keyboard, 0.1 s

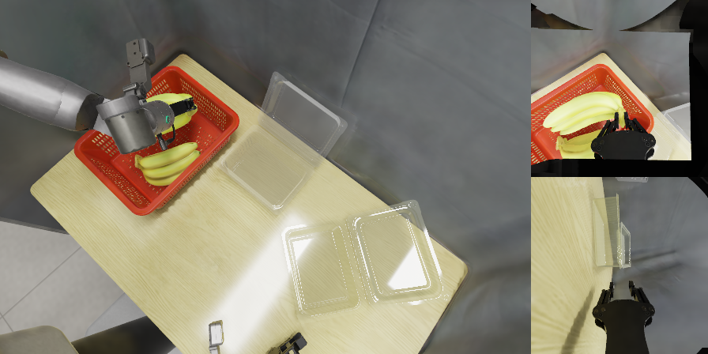R 71 682 -133, 81 2 58, 3 -100 1, 36. L -187 585 375, 9 76 64, 96 -25 15, 12. Camera 747, 0 95 32, 100 0 0

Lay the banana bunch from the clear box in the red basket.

L> f15 k2 x12
